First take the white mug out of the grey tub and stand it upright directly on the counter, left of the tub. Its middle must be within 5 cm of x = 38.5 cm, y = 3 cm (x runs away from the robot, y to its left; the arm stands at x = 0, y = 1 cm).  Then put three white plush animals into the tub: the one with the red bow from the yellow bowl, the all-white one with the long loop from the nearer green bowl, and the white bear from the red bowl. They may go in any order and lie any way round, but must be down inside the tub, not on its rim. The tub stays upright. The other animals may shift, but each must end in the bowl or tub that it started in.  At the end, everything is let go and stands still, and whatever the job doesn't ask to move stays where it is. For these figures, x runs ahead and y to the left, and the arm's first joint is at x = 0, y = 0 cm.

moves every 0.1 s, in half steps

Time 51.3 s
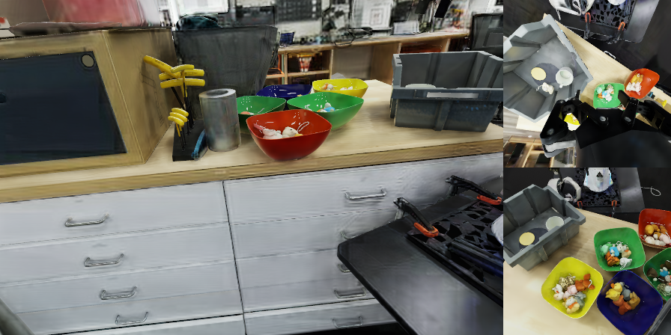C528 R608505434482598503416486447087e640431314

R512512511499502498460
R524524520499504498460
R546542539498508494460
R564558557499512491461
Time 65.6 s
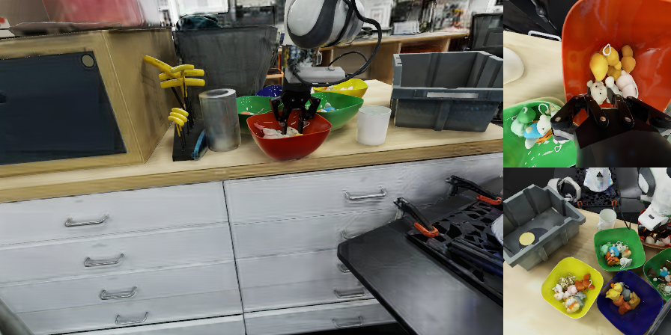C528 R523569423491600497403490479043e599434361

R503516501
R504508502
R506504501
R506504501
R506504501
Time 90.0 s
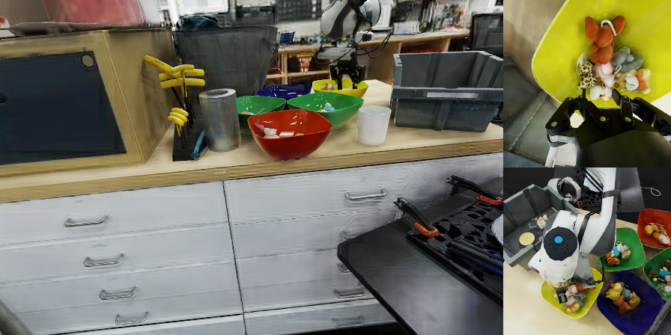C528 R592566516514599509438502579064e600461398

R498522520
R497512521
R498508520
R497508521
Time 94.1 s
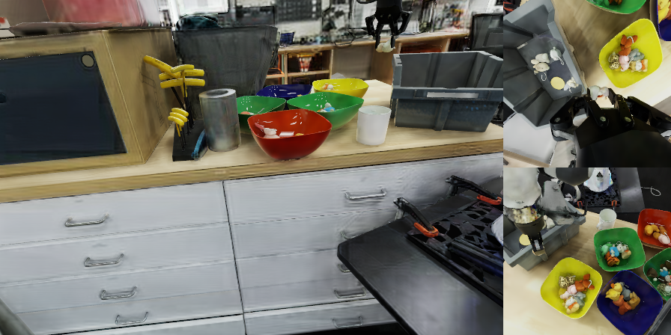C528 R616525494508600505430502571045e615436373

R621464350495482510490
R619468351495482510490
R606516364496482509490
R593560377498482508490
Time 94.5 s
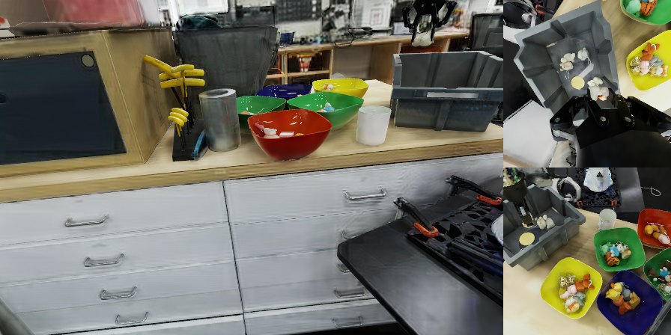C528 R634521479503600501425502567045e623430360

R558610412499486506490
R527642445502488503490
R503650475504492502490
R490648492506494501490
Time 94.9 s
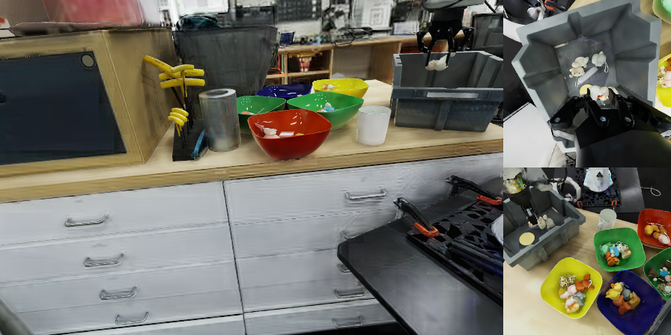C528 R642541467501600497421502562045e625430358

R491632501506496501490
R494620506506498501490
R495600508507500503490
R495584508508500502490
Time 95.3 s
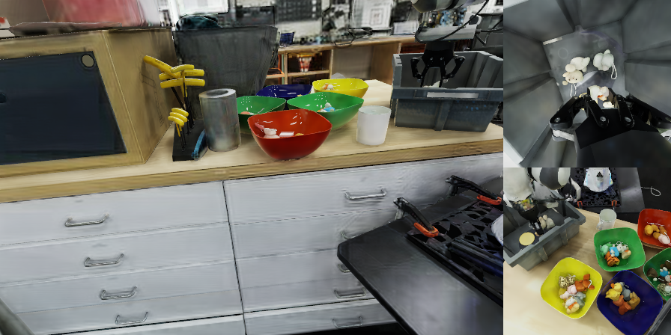C528 R642559466501600497421503561045e622433367

R495566508508500502490
R494552506507500503490
R493532507507500503490
R493516507508500505490
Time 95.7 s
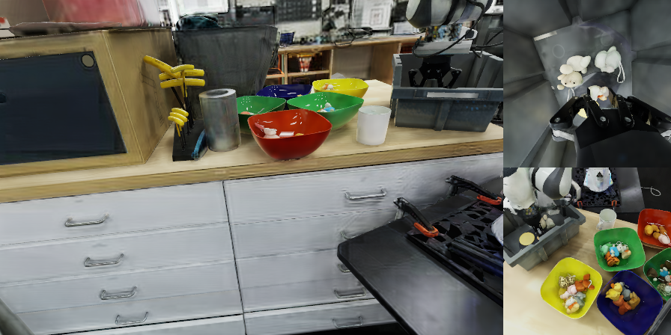C528 R642567466502600496421504561045e621435372

R493506507508500505490
R493502507508500505490
R492502505507500503518
R492502505508500502518
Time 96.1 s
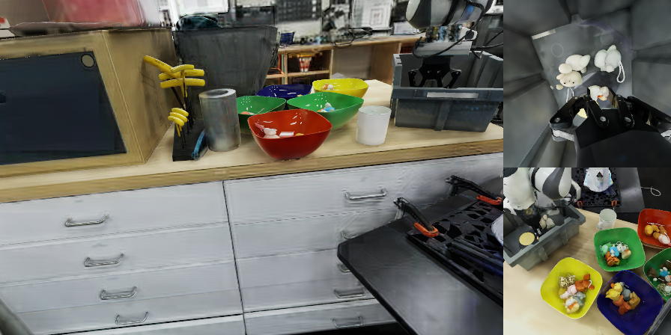C528 R642567467501600498421502561048e621435372

R492502503507500503518
R494502499504500502512
R495498496
R498496497
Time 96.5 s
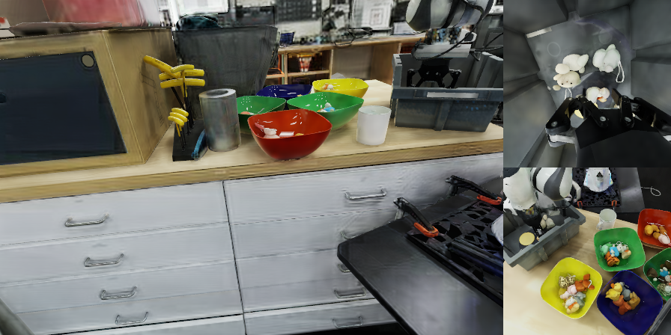C528 R641568467500600500421501561063e621435372

R498494497
R498494497
R498494497
R499496498
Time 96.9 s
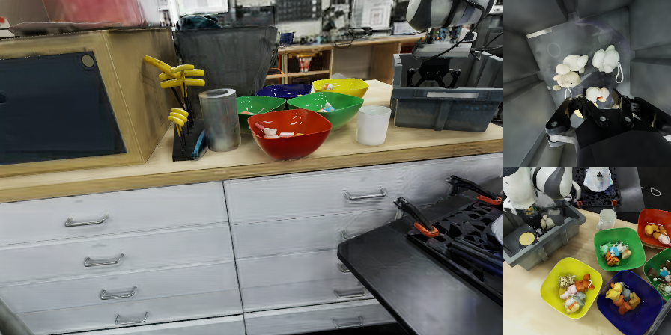C528 R641567467500600500421500561063e621435371

hold
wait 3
R500482500
R500464500
R500430500
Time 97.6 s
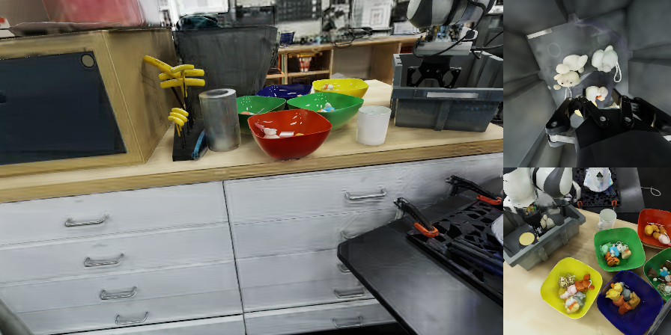C528 R641565468499600501421499561063e622434369

R501402497
R504374495
R507358496
R510358494497504495500
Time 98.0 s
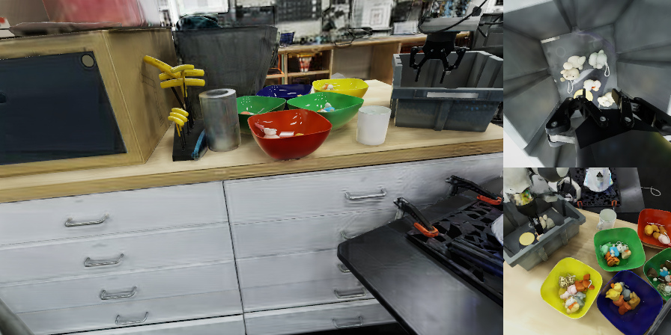C528 R640549468498600502419497559063e625431361

R510368494497506495500
R510386494496506493500
R508402495496506493500
R508422497493506493500
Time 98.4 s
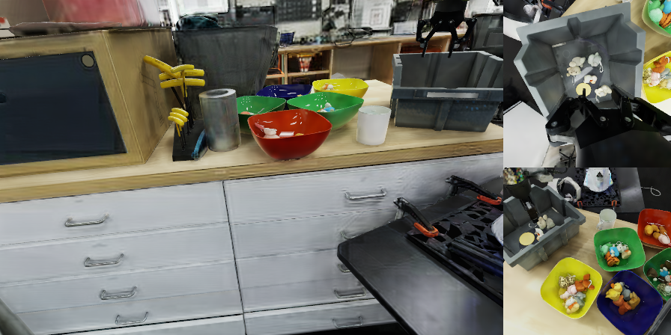C528 R640531467497600503419496559063e627428352

R507436500493506493500
R508460502495506492500
R508478502495504492500
R510492501495504492500
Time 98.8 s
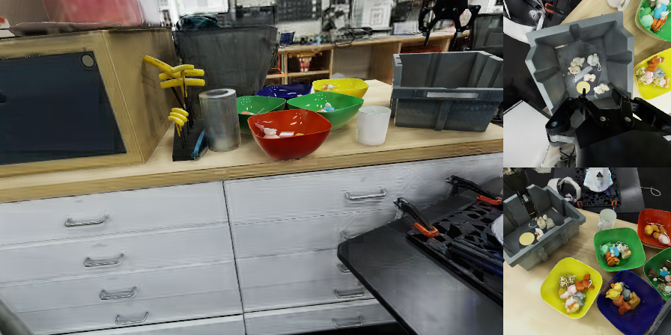C528 R640525467496600503419496559063e628428350

R509496499495506492500
R510496501495506492500
R510496501495506492500
R508496502496504493500
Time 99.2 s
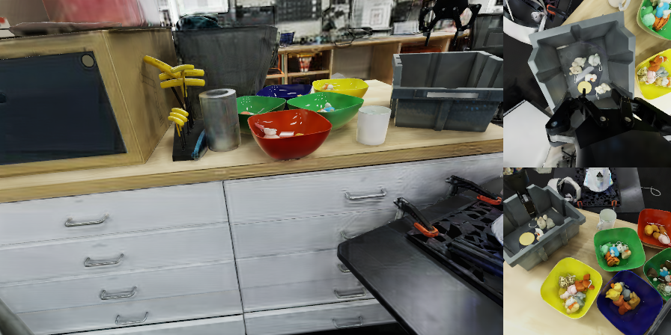C528 R640524467499600501420498560063e628428350

R505498504497502495500
R505502504
R503504505
R503506505
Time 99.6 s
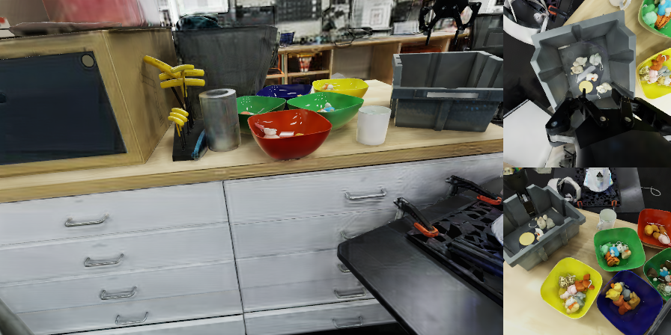C528 R641524467500600500421500561063e628428350

R502504503
hold
hold
hold
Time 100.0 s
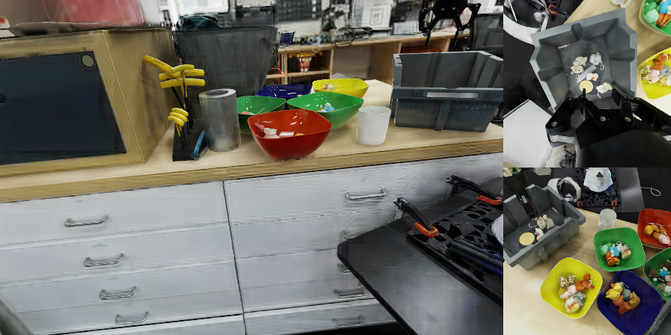C528 R641525467501600500421501561063e627428351

hold
hold
hold
hold
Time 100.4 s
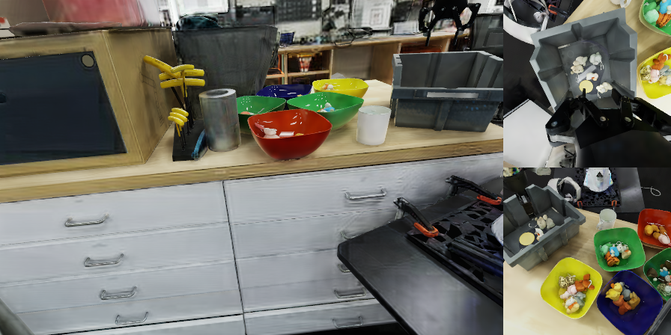C528 R641525467501600500421501561063e627428351

hold
hold
hold
hold
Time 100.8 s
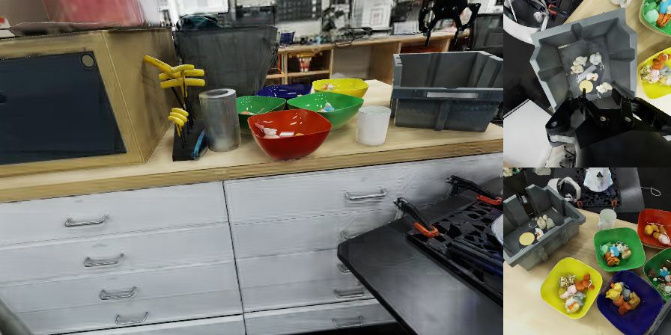C528 R641525467501600500421501561063e627428351

hold
hold
hold
hold
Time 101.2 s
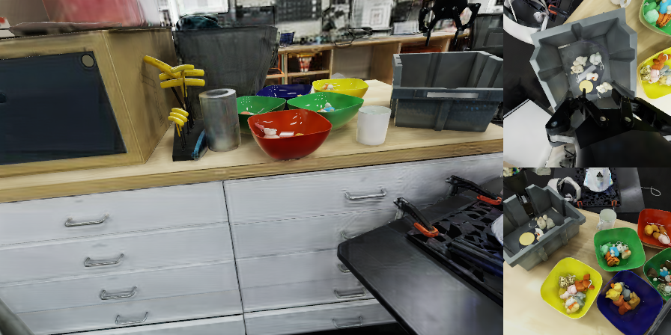C528 R641525467501600500421501561063e627428351

done
